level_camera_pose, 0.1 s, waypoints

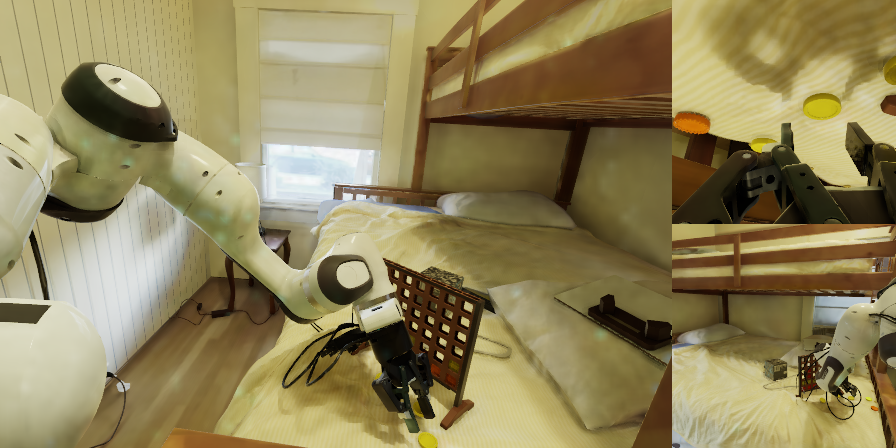R 175 490 441, 38 77 -51, 74 7 67, 43. Camera 641, 2 30 95, 100 -5 0
R544623360538577449574507567043

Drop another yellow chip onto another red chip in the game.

R546624360542570442577507564045
